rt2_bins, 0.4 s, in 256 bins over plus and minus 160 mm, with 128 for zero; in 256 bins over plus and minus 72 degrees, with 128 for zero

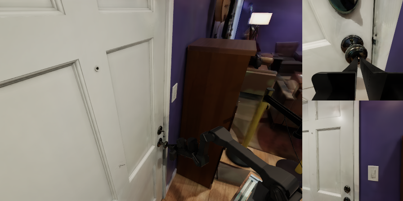R 551 -89 -183, 97 14 -21, 10 -98 -16, 3. Camera 125 483 612, 61 -60 -52, -71 -70 -3

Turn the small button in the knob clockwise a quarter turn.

0 128 129 128 196 141 118 255
